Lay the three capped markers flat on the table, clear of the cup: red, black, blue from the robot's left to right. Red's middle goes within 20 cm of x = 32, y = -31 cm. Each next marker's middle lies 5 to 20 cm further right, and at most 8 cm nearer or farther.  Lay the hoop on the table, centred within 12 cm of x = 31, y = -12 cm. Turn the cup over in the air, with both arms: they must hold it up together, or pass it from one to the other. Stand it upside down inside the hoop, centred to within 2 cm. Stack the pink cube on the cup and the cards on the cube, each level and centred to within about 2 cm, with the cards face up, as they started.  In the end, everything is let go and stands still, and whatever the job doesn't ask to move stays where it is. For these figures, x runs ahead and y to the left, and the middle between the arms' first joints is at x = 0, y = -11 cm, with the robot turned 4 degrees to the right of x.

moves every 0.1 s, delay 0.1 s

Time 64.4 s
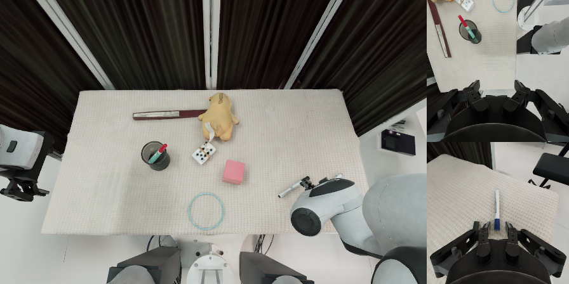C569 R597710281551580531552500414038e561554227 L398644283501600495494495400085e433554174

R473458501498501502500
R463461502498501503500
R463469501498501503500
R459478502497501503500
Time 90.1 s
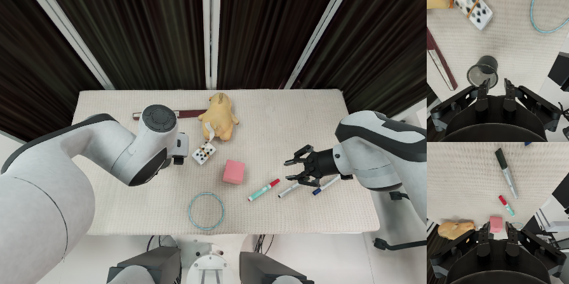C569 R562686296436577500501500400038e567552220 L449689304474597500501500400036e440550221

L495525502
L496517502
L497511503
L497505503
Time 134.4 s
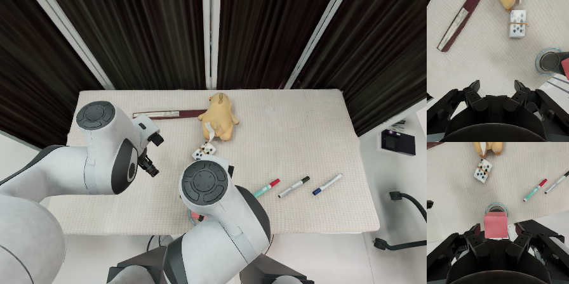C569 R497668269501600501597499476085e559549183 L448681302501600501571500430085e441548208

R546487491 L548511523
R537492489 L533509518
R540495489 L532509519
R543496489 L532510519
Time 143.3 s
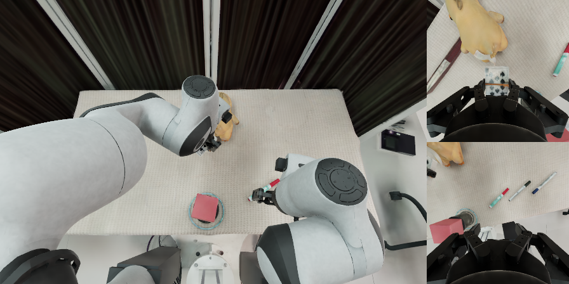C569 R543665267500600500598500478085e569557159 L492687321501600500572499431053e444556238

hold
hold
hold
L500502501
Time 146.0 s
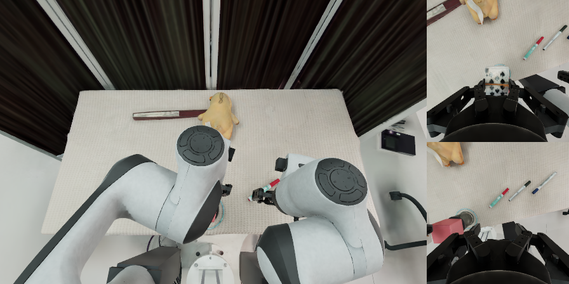C569 R543665267500600500598500478085e569557159 L494664276501600498594498466053e442552182

L498501473502492501490
L498503478502493501490
L499504483502494501490
L499505487502495501490
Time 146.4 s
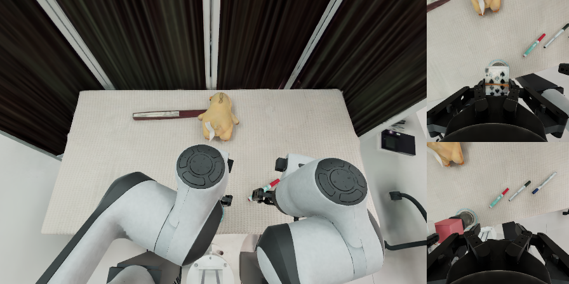C569 R543665267500600500598500478085e569557159 L494665270501600498596499471053e441553176

L500506489502495500490
L501506490502496500490
L501504493503496500490
L502505496503497500490
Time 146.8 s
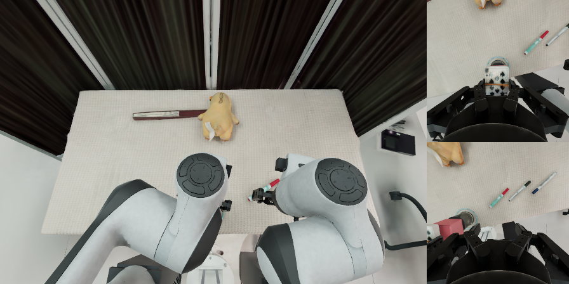C569 R543665267500600500598500478085e569557159 L493667267500600497596499474053e441554174

L502506499504497500490
L502504500504498500490
L502503500503498500490
L503501500503498499490
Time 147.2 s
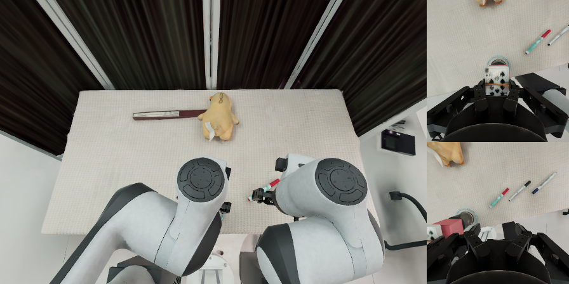C569 R543665267500600500598500478085e569557159 L493669266500600498597500474053e441554174

L503500501503498499490
L503500501503498499490
L503500500503498499490
L503500500
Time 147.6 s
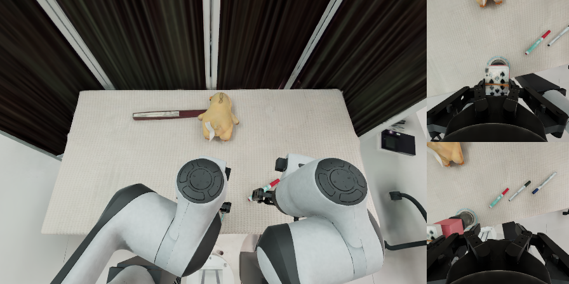C569 R543665267500600500598500478085e569557159 L493669267500600499597499475053e441554174

hold
hold
hold
hold
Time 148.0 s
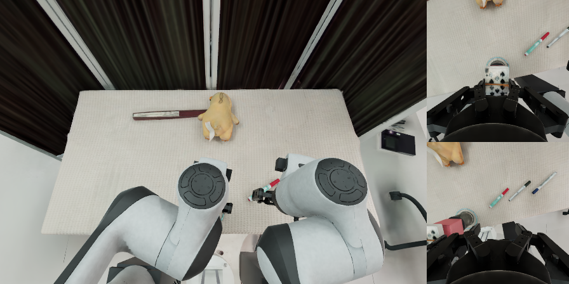C569 R543665267500600500598500478085e569557159 L494669266501600500597500476053e440554173

hold
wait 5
L500503499
L500506499
L500509500
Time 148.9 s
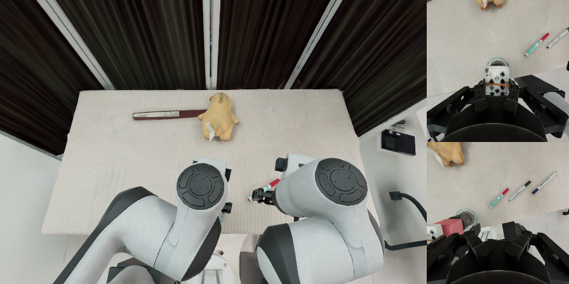C569 R543665267500600500598500478085e569558158 L494669266501600501597499476053e440554173

L501511500
L502510500
L503509500
L503507500
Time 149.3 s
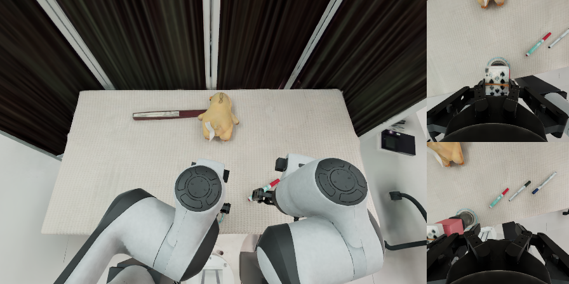C569 R543665267500600500598500478085e569558158 L493671266501600501597499477053e440554174

L503505500
L503504500499501501533
L503503500499501501533
L503503501499501501532
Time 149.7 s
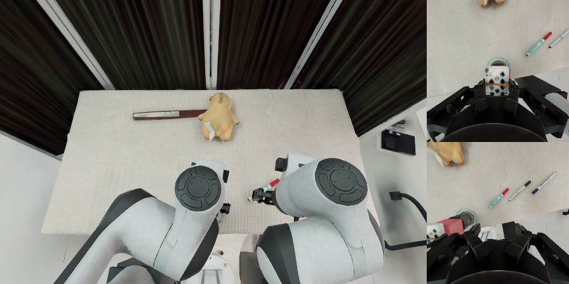C569 R543665267500600500598500478085e569558158 L493672266501600501597499477062e440554174

L503503501499501500523
L503502502499500500514
L502501502500500500505
L502500502
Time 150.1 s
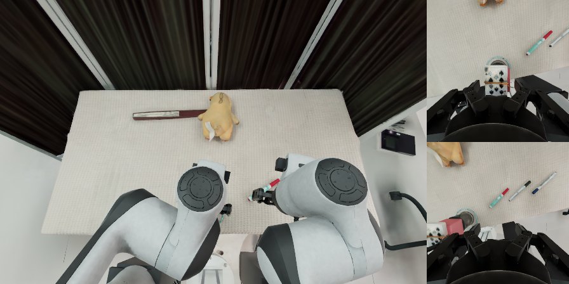C569 R543665267500600500598500478085e569558158 L494672266501600500597499476085e440553175

L501499502
L499499502
L498499502
L498499501
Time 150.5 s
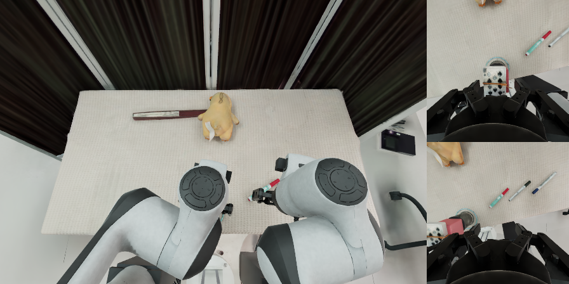C569 R543665267500600500598500478085e569558158 L494672266501600501597499476085e441553176

hold
hold
L499492500
L499485500
L493475503
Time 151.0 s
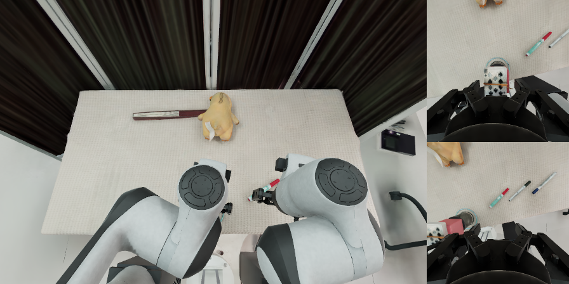C569 R543665267500600500598500478085e569558158 L494672267501600501597499476085e441554175

L486467504
L473462511
L462461516
L455466520
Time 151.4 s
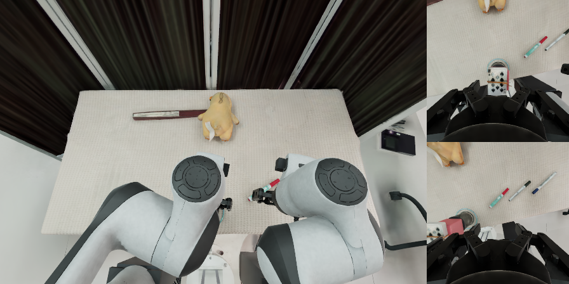C569 R543665267500600500598500478085e569558158 L491663270502600501598499478085e440555171

L454472519
L458478516499502502500
L469484509499503502500
L475487507498503502500
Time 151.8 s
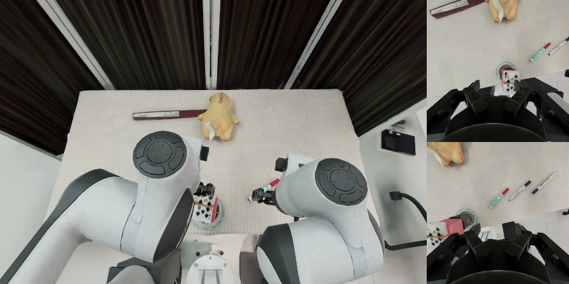C569 R543665267500600500598500478085e569558158 L480656277502600502598499479085e440556169

L478489504498503501500
L479489504499503501500
L480490503499503501500
L483491502499502501500
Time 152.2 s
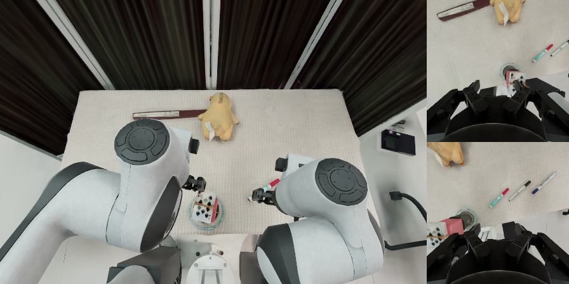C569 R543665267500600500598500478085e569558158 L475654280502600502598499478085e440556169

L485492500499502502500
L486492500499502502500
L486492500499503502500
L485492500498503501500
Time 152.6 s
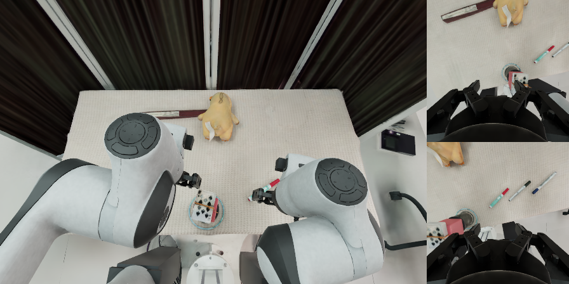C569 R543665267500600500598500478085e569558158 L473653281501600502598499478085e441556169

L486493499498503501500
L489494498498502501500e502502496
L491496497e502502496
L493496496499502501500
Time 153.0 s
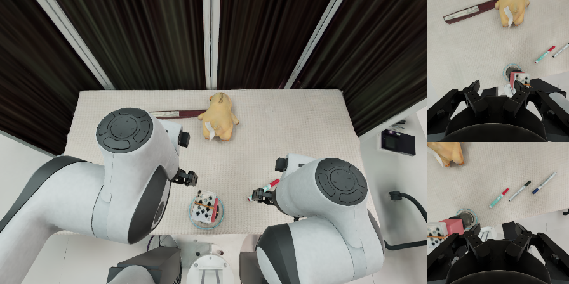C569 R543665267500600500598500478085e569558158 L471652282502600501598499478085e441556169

L495497495499503501500
L496497495499503501500
L496497496
L496497497
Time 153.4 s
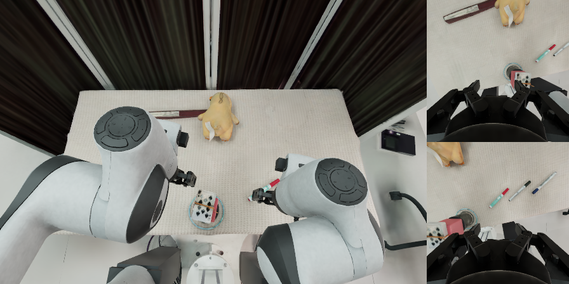C569 R543665267500600500598500478085e569558158 L470652281501600500597499476085e441556169

L497498499
L498499500
hold
hold
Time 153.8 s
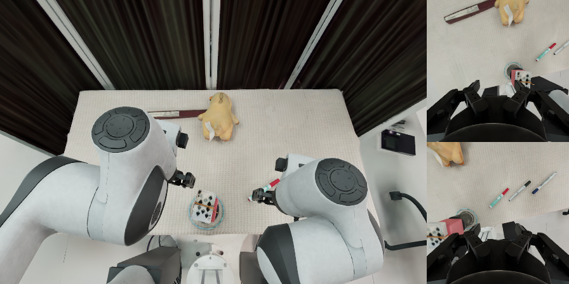C569 R543665267500600500598500478085e569558158 L470651281501600501597500476085e441557168

hold
hold
hold
hold
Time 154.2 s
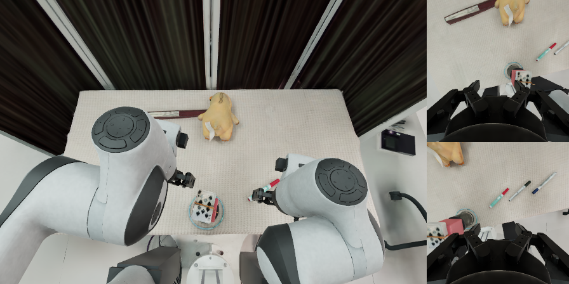C569 R543665267500600500598500478085e569558158 L470651281500600501597500476085e441557168

hold
hold
hold
hold
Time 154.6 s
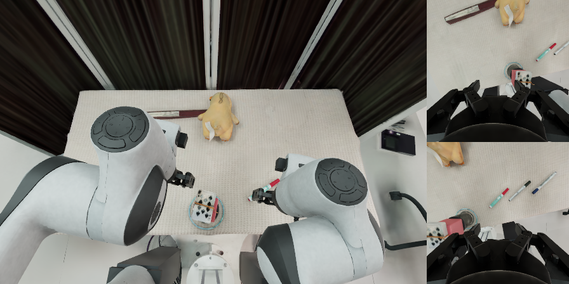C569 R543665267500600500598500478085e569558158 L470651281501600501597500476085e441557168

hold
hold
hold
hold
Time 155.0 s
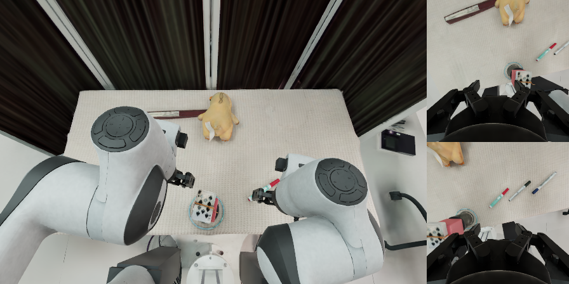C569 R543665267500600500598500478085e569558158 L470651281501600500597500476085e441557168

done
